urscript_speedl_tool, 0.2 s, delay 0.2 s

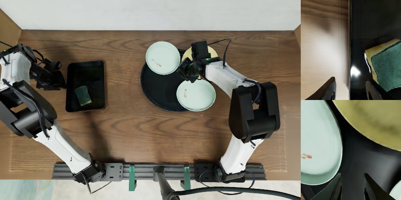R 151 730 395, -32 88 36, 69 47 -55, 24. L -411 708 305, 18 98 -1, 98 -17 12, 32. Camera 787, 0 95 32, 100 0 0

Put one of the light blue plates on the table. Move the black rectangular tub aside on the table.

speedl(in_tool([0.000, 0.000, 0.000, 0.00, 0.00, 0.00]), a=5) # right
rq_move(191) # right
speedl(in_tool([0.002, -0.002, -0.002, 0.00, 0.00, 0.00]), a=5) # left
rq_move(167) # left
